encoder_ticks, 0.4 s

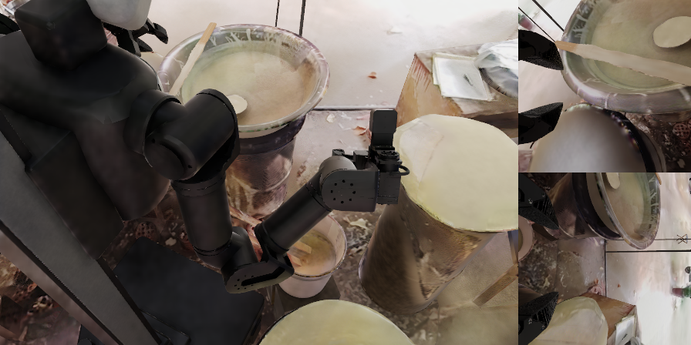R joints 4 -8 -46 -130 32 46 94, 378 -439 983, 74 32 -59, 41 -91 3, 92. L joints -20 59 -20 -121 -51 -9 -74, 508 271 988, 58 -4 -81, -52 75 -41, 51. Camera -321 -506 1741, 55 27 -79, 45 -89 0
2091,1954,1526,572,2416,2575,3115,92,1819,2715,1821,667,1467,1943,1207,51

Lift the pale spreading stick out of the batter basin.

2091,1954,1526,572,2416,2575,3115,92,1635,2592,1636,729,1309,1784,1141,50
